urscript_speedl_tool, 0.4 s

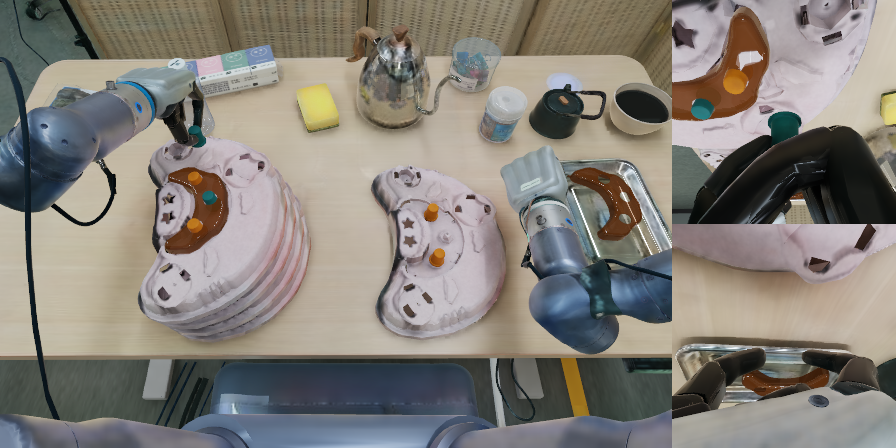R 318 619 416, 39 91 16, -22 -7 97, 30, tips 2 98 114, -10 122 141, -19 80 94, -33 81 77, -49 81 65. L -216 504 462, 42 91 -2, 5 0 100, 17, tips 12 97 108, 35 114 136, 34 77 90, 45 78 69, 61 79 61. Camera 700, -1 86 52, 100 1 0

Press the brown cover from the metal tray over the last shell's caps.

speedl(in_tool([-0.229, 0.086, 0.124, 0.36, 0.68, 1.03]), a=5) # right
rq_move(161) # right
set_thumb([0.000, 0.000, 0.000]) # right
set_index([0.000, 0.000, 0.000]) # right
set_middle([0.000, 0.000, 0.000]) # right
set_ring([0.000, 0.000, 0.000]) # right
set_little([0.000, 0.000, 0.000]) # right
speedl(in_tool([-0.250, -0.041, 0.124, 0.23, 0.09, 0.50]), a=5) # left
rq_move(255) # left
set_thumb([0.000, 0.000, 0.000]) # left
set_index([0.000, 0.000, 0.000]) # left
set_middle([0.000, 0.000, 0.000]) # left
set_ring([0.000, 0.000, 0.000]) # left
set_little([0.000, 0.000, 0.000]) # left
